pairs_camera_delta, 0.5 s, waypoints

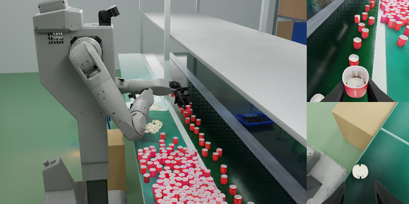R -130 78 2182, -42 59 69, 74 -23 64, 38. L 219 37 2095, 32 65 -68, -94 12 -32, 29. Camera 876, 0 -94 -34

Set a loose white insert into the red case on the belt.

R: position x=-7 y=+4 z=+18 rotation rx=-0.2 ry=-2.3 rz=-1.5 grip=+1 | L: position x=+0 y=+0 z=+0 grip=-11
